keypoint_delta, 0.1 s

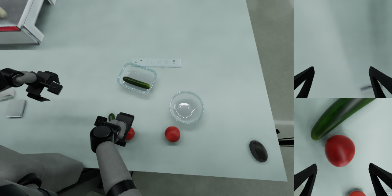R -139 666 76, 0 100 0, 28 0 96, 83. L -491 618 261, 0 100 -1, -34 -1 -94, 89. Base. Camera 758, -6 94 33, 100 6 0

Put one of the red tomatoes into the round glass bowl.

R500524497504499503494500496 L500500500 B500500500
